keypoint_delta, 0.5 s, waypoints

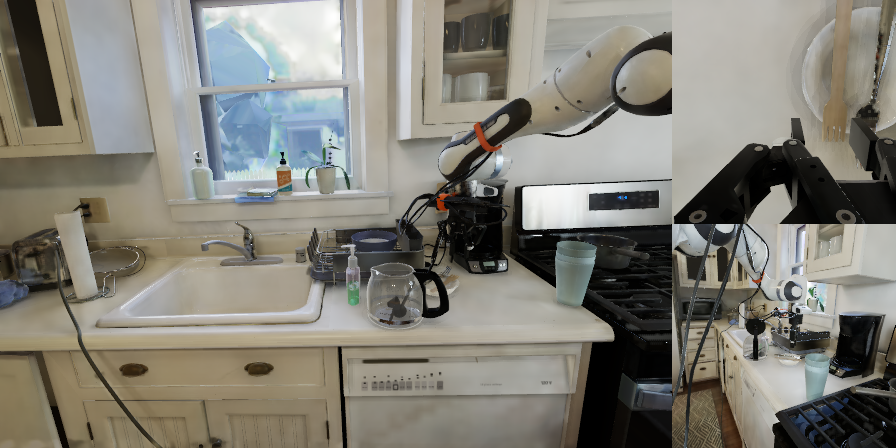R 353 324 928, -2 100 -3, -72 0 69, 40. Camera 453, -1 23 97, 100 4 0

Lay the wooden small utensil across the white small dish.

R511497486496501503502500496
